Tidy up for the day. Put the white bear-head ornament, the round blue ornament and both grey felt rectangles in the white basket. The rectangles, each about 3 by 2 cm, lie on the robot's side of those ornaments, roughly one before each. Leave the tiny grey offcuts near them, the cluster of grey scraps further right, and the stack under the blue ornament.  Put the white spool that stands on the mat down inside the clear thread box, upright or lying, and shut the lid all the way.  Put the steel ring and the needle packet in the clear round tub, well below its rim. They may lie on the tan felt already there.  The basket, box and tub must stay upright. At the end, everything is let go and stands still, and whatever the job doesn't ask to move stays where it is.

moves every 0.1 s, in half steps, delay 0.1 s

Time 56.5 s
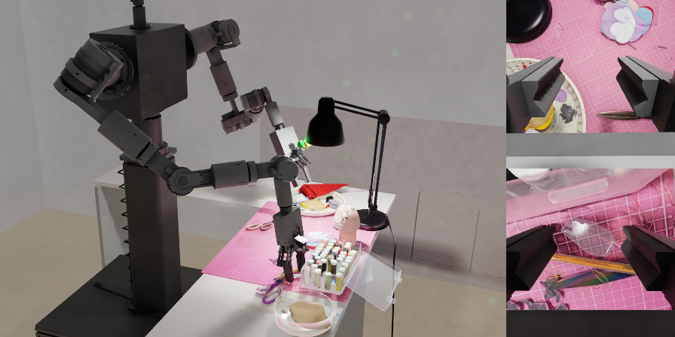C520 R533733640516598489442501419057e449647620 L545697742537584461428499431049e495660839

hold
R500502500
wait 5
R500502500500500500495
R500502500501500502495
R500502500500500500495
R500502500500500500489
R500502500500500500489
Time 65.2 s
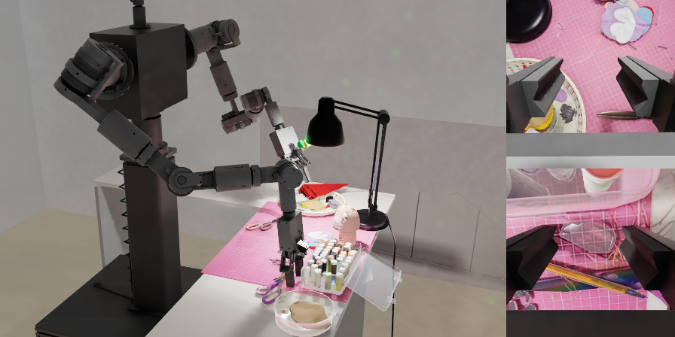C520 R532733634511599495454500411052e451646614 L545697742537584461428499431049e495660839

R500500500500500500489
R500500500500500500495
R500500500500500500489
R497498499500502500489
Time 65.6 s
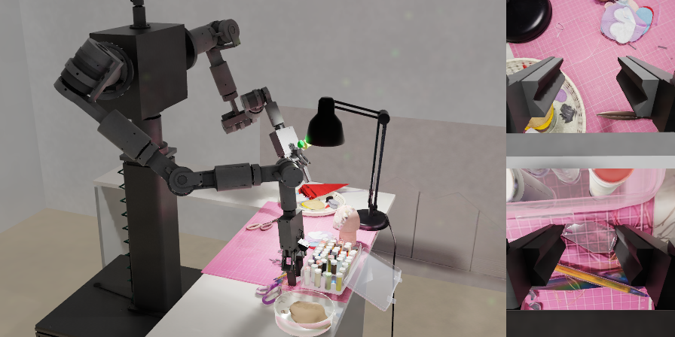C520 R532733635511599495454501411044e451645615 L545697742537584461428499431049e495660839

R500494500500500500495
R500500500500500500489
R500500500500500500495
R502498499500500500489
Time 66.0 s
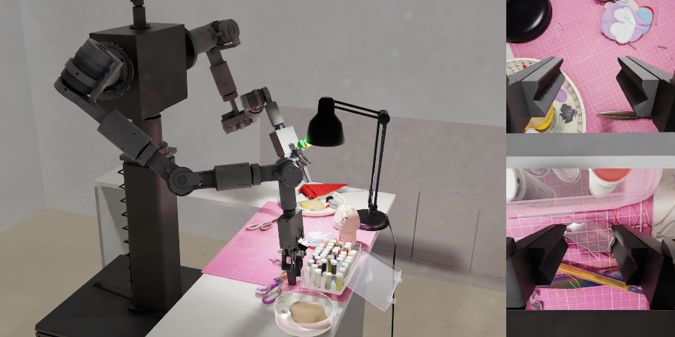C520 R532732635512599495454501411037e451645615 L545697742537584461428499431049e495660839

R497498499500500500490
R500496500500500500491
R497498499500500500495
R497496499
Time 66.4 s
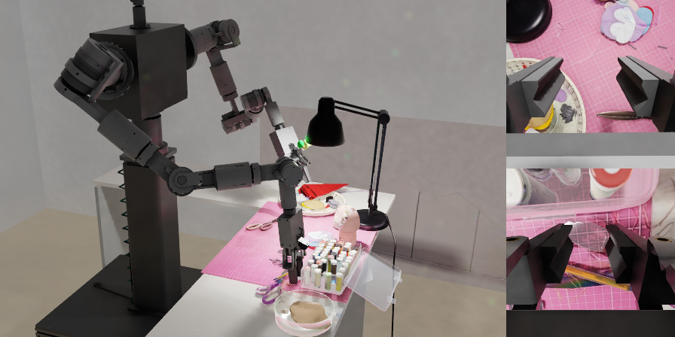C520 R532732635512599495454501411028e451645614 L545697742537584461428499431049e495660839

hold
hold
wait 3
R499502498500494500500
R497502497500488500500
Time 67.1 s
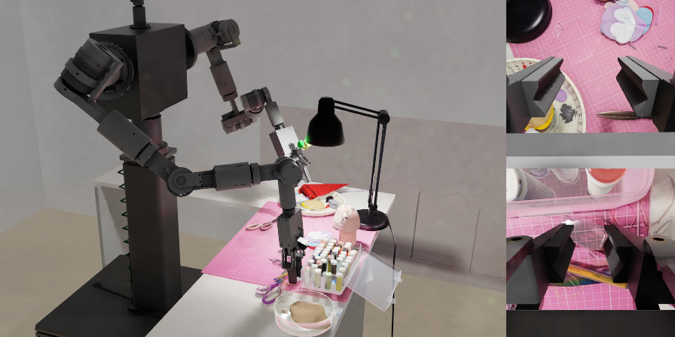C520 R531732634512599495455500411027e450646614 L545697742537584461428499431049e495660839

R496500495500486500500
R496500495500486500500
R496502495500486500500
R497502497500486500500
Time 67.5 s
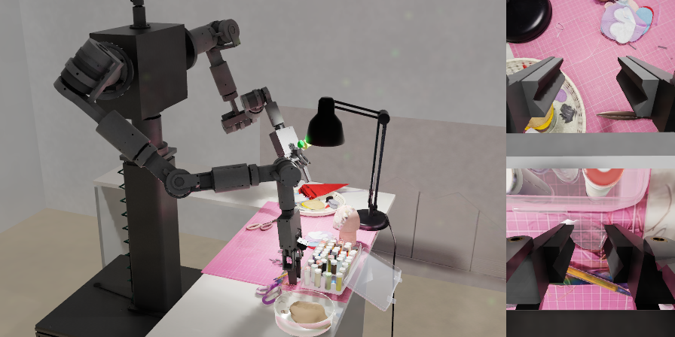C520 R531732633512599496465500406027e449646612 L545697742537584461428499431049e495660839

R496500495500486500500
R496500495501486502500
R497494499499494503505
R501486502499502503505
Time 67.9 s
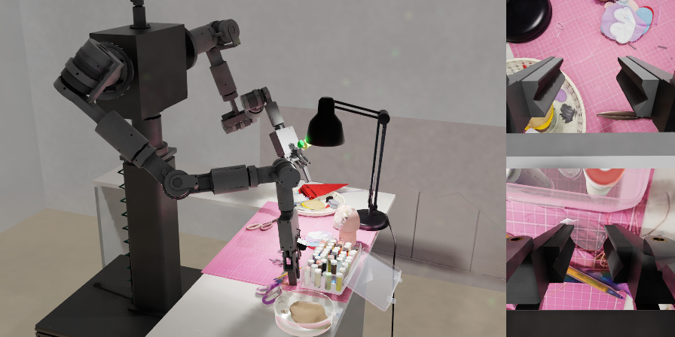C520 R530732632511599497473500404027e450646610 L545697742537584461428499431049e495660839

R503492503499504504515
R506500504500506506513
R507504506498508507520
R508504505498508507514
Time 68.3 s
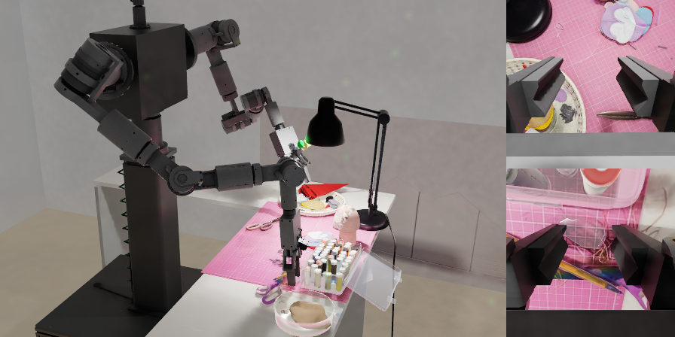C520 R530731633507600495468498405044e453644612 L545697742537584461428499431049e495660839

R506500504499504503509
hold
hold
hold
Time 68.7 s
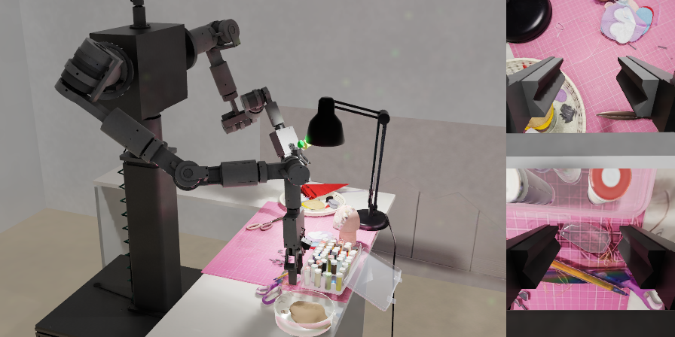C520 R531731633506600495467497406052e455642614 L545697742537584461428499431049e495660839

hold
R499502503
R499504504
R499504504
R499502504
R499502503
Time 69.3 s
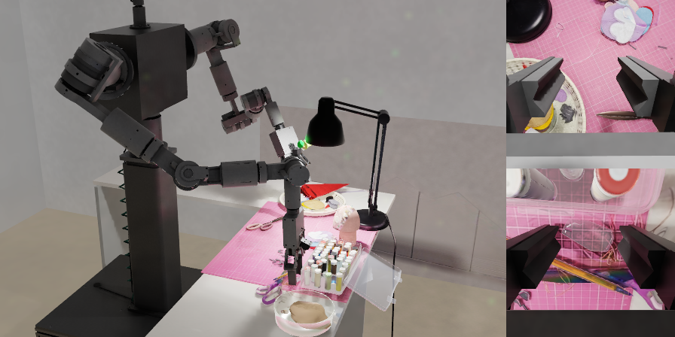C520 R531732634506600495467497406052e455642615 L545697742537584461428499431049e495660839

R500504500
R500504500
R501504502
R500504500
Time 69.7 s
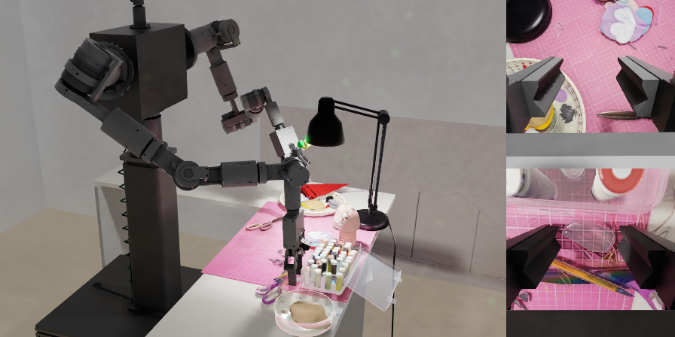C520 R531732634506600495467497406052e455642615 L545697742537584461428499431049e495660839

R500504500
R500504500
R500506500
R500506500
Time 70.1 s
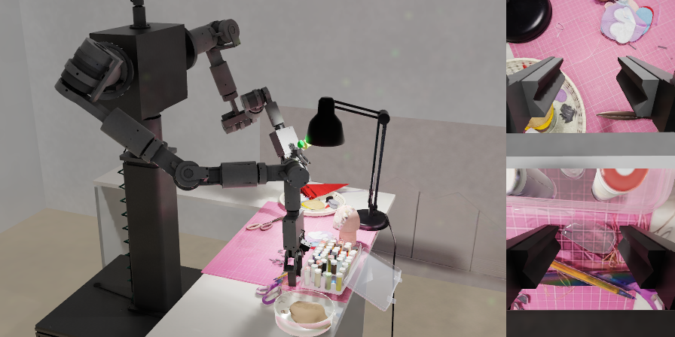C520 R531733634506600495466497406052e455642615 L545697742537584461428499431049e495660839

R500500500
R500500500
R498500501
R499498498
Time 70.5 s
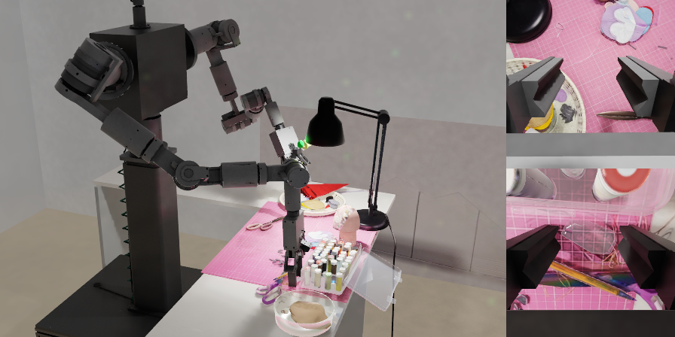C520 R531733634506600495467497406052e455642615 L545697742537584461428499431049e495660839

R499498498
hold
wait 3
R501500502500500500495
R500500500500500500495
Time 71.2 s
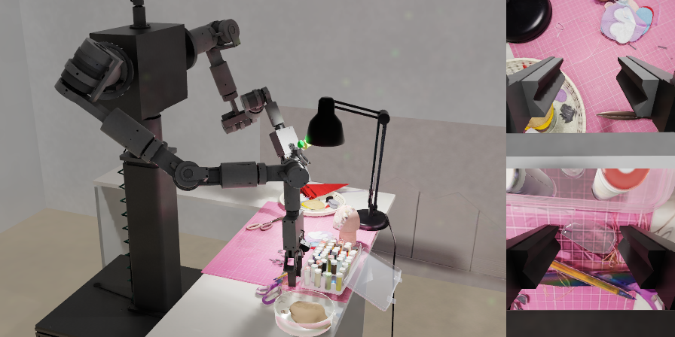C520 R531733634506600495467497406052e455642615 L545697742537584461428499431049e495660839

R500498500503500501495
R500498500503500501495
R500498500500500500493
R500498500502500499493
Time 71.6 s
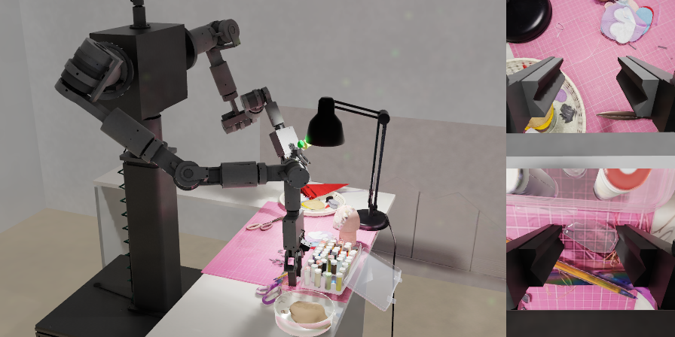C520 R531733635506600496466498406044e455642615 L545697742537584461428499431049e495660839

R500498500503500501493
R498500501501500502495
R498500501500500500493
R500500500502500499507
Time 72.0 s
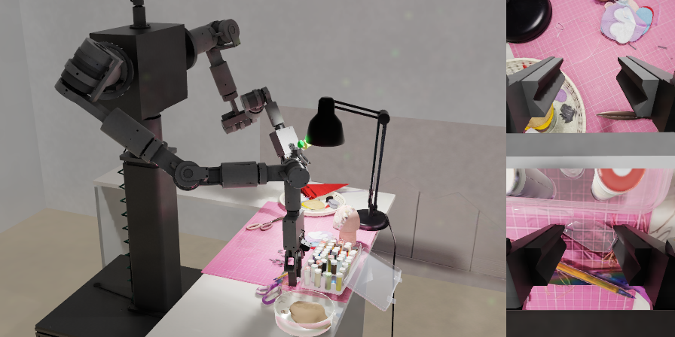C520 R531733634505600496466498406042e455642615 L545697742537584461428499431049e495660839

hold
hold
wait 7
R498472501
R496446501
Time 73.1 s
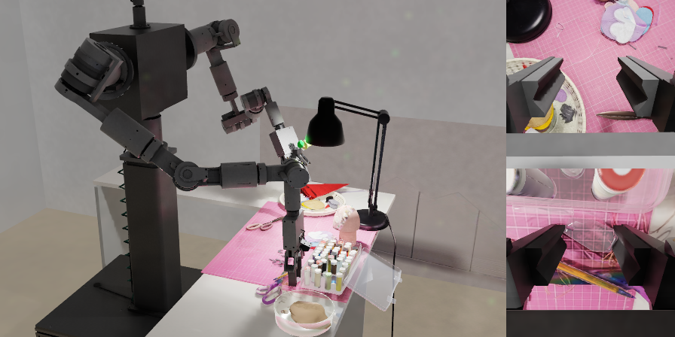C520 R530731634505600496467498406042e455642614 L545697742537584461428499431049e495660839

R493426494500496500500
R491414488500494500500
R486438443500480500500
R484468404501464502500
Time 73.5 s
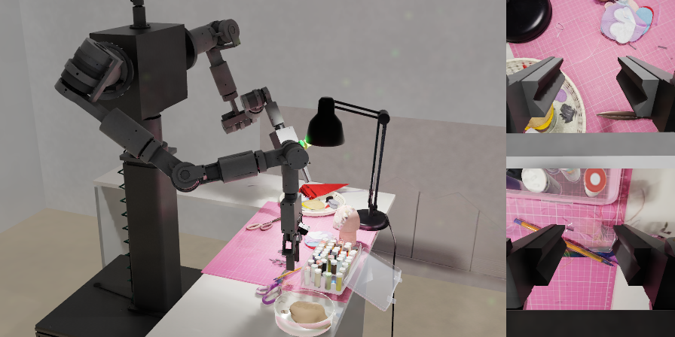C520 R529715630506600498475499403042e454641606 L545697742537584461428499431049e495660839

R481488379499462503500
R483494378501460502500
R483498376501460502500
R483496376501460502500
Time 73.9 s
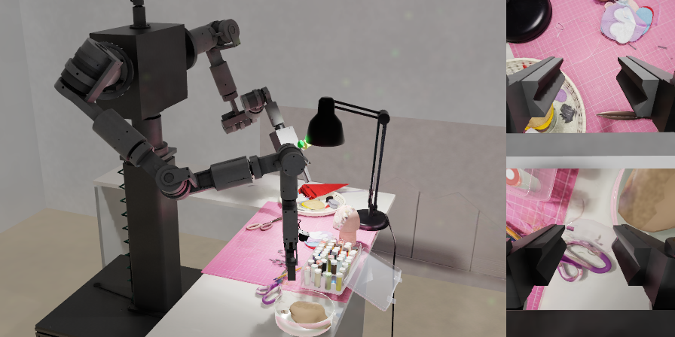C520 R525714605504600499506499400042e450639590 L545697742537584461428499431049e495660839

R484500380501460502500
R483506383501462502500
R488534419500476500500
R494558455500488500500
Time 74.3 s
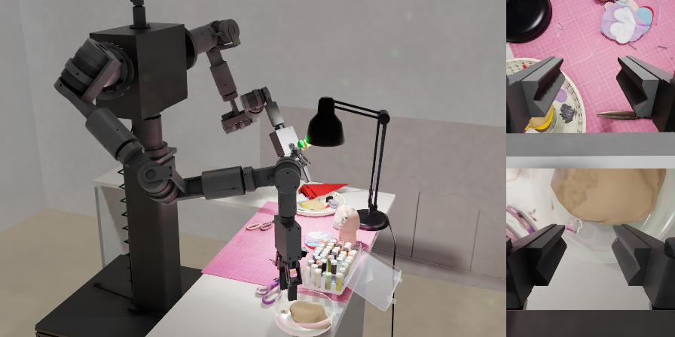C520 R522717582504600500532499405042e445636578 L545697742537584461428499431049e495660839

R496566484
R499562496
R501536502
R498510501
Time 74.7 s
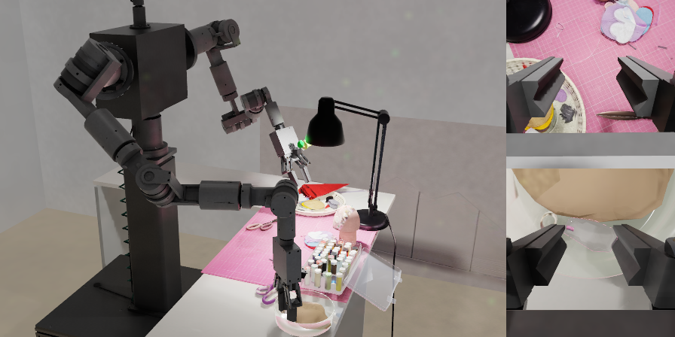C520 R521729580503600501535500406042e444638578 L545697742537584461428499431049e495660839

hold
hold
hold
hold
R500500500500502500514 L497500475497502499500
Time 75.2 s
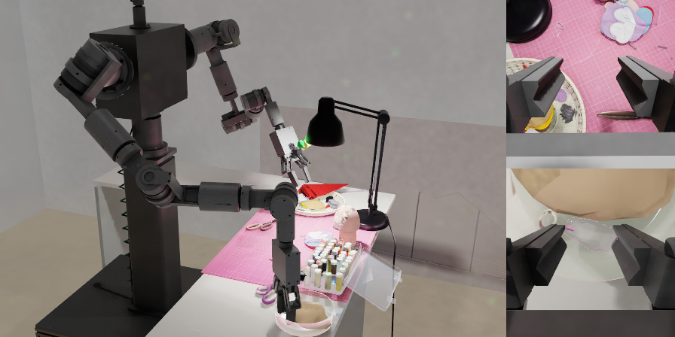C520 R521729580503600501535500406042e444638578 L545697742537584461428499431049e495660838

R500500500500502500511 L497500452
R500500500500500500508 L496502418494504496500
L496498391493506492500
R504466501 L493500377491506493500
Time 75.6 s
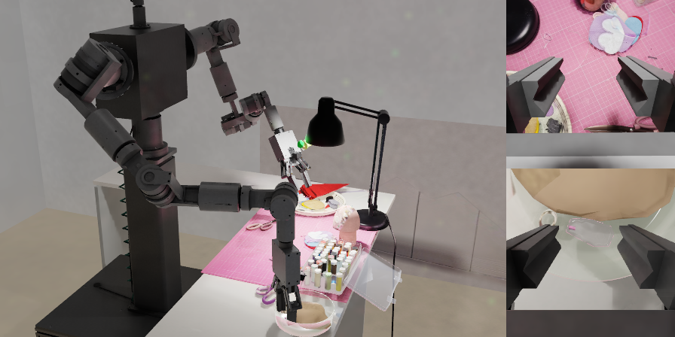C520 R521729580503600501535500406052e444637578 L544699727538582458426500432049e495661829

R507434502 L492498369490506491500
R526420512509514495500 L492498369490506491500
R540420522517530489500 L492498369491506493500
R553448529524540485500 L494498368491506493500
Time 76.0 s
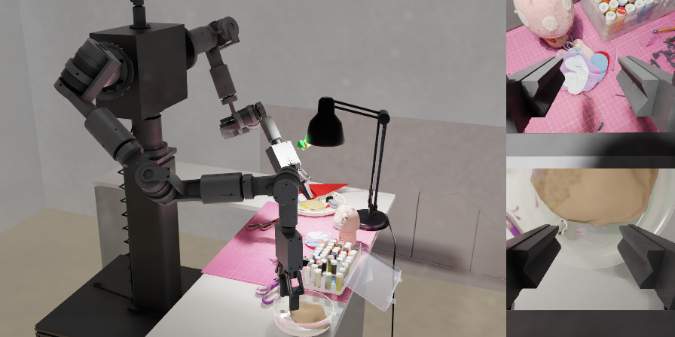C520 R526714583507600506525504403052e445636576 L543699700541577451424500435049e496659813

R557478533528546483500 L496498367490506491500e525474423
R557490534530548483500 L510506371491506493500e538464422
R558494536530546483500 L524514374493506494500
R558494536530546483500 L542524382
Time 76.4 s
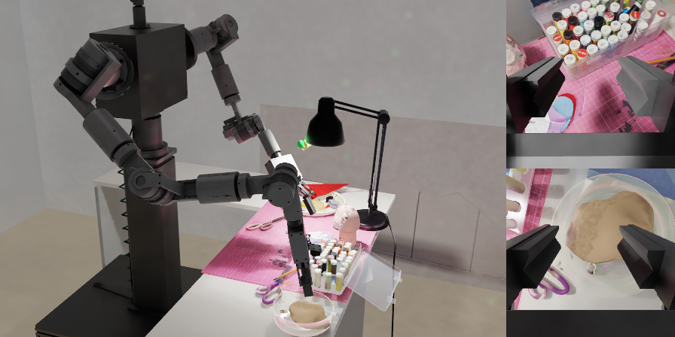C520 R539710590525595521492524403052e443638577 L545702674543572445421500438049e500653795

R557494534531548485500 L556532390e539438407
R557494534531548485500 L564536400e539428407
R557494534528546483500 L568536407
R558496536528546483500 L543540437
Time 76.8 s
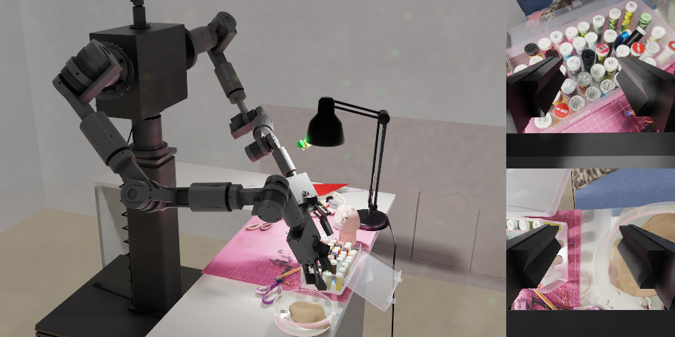C520 R551708597545585529463547420052e438644583 L558711653543571445421500438049e504642778

R558496536530548483500 L519542465
R561500538530548483500 L508536486
R563508539528546483500 L502526495e499486485
R558532532519532489500 L499514498e509488495
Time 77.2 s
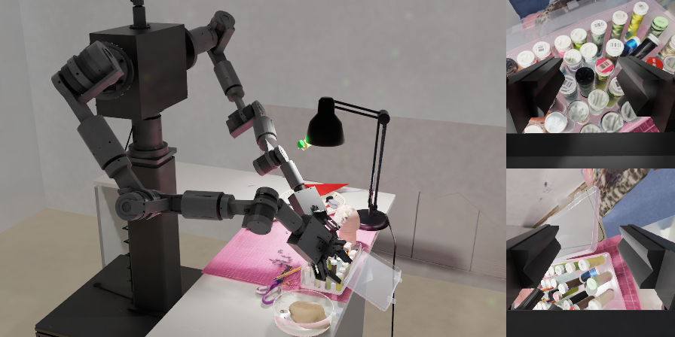C520 R565707604566571526447568449052e435650592 L560716647543570443420500440049e502635768

R553552528511516494500 L503504501
R544556520506506498500 L501504504
R538552516
R522530509
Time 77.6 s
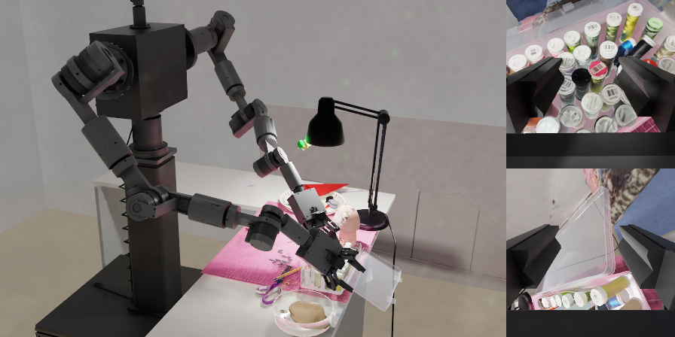C520 R574720608569569524445571456052e438651600 L560717646543570443420500440050e503634767

R508504505
hold
hold
hold
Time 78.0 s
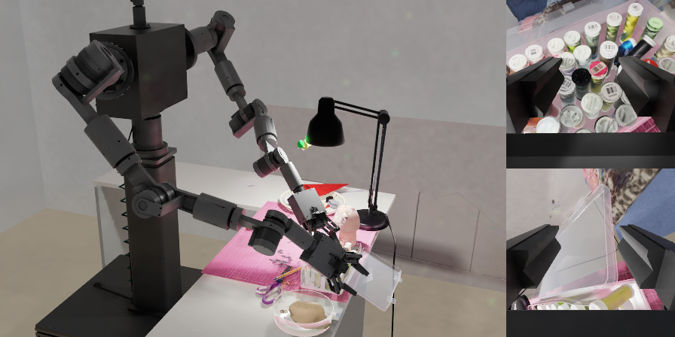C520 R575720609569568525445571456052e441649601 L561717646543570443420500440050e503634767

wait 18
L501502502
hold
hold
L501502504
L501502502
R510512503498502501500
R518524508
R521524511 L499502503
R521522510500502500500 L499502503
R522518509 L501504502
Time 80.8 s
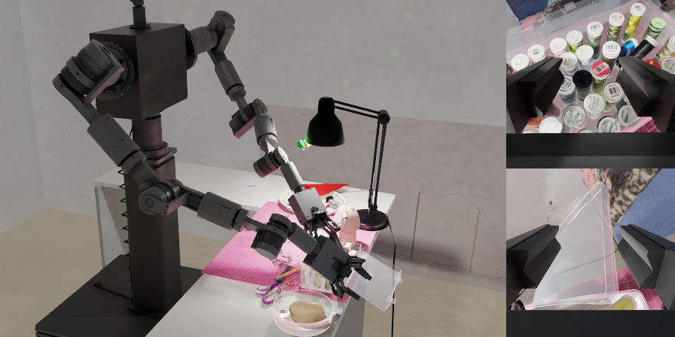C520 R579725610569569523444570456052e445647603 L561717646543570443420500440050e503634767

R521518510 L499502503
R513508506
R505500502 L501504502
L501504502
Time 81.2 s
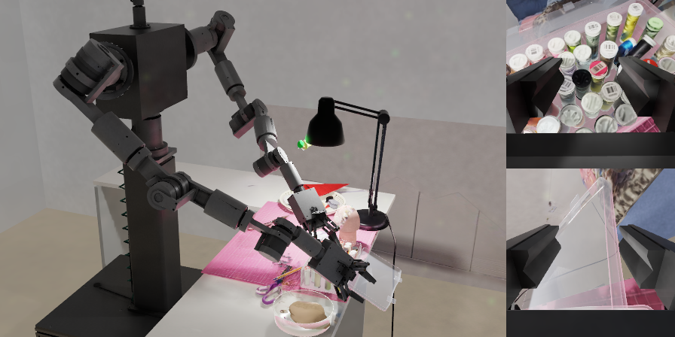C520 R581728612569569523444570456052e449644604 L561717646543570443420500440050e503634767

hold
hold
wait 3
R505480502500492477500
R510460505500486453500
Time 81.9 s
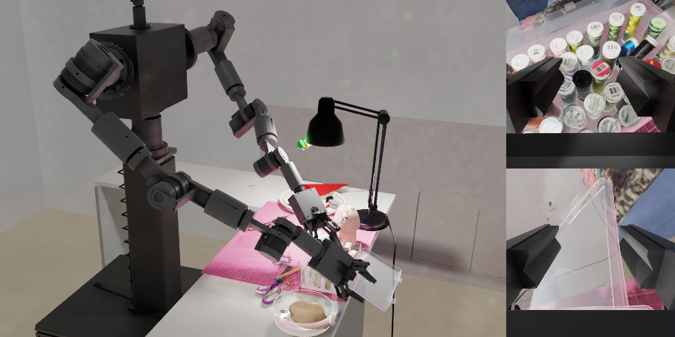C520 R583725612573564525452574452052e448645605 L561717647543570443420500440050e503634767

R504464505492482456500
R500468506479476461500
R498464511469474467500
R497462514466474472500
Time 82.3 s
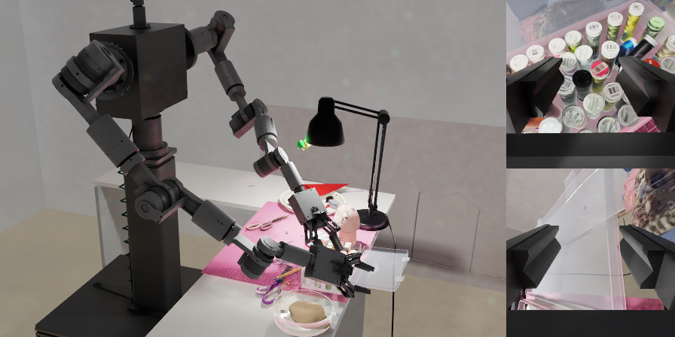C520 R583718613584544531485574435052e443649606 L561717647543570443420500440050e503634767

R494456517469466479508
R494450517474464488508
R494444519478468491510
R494444517481474494506
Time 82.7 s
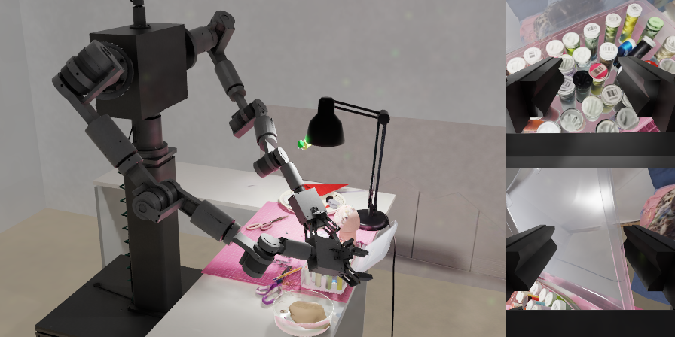C520 R582707617580541543511560421060e442649602 L561717647543570443420500440050e503634767

R484448521478476493506
R476452522477476489500
R468462522476476487500
R462466524476474486500
